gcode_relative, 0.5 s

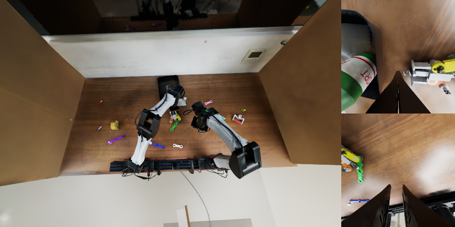R 237 -154 111, 1 0 -100, -41 -91 0, 23. L 423 3 43, 16 2 -99, -96 -21 -16, 0. Camera 28 26 910, 37 0 -93, -4 -100 -1

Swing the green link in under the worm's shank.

T1 G91 G1 X0.0 Y0.0 Z0.0 A0.0 B0.0 C0.0 S22.4
T2 G91 G1 X-3.5 Y-1.1 Z-10.4 A0.2 B0.0 C0.0 S0.0
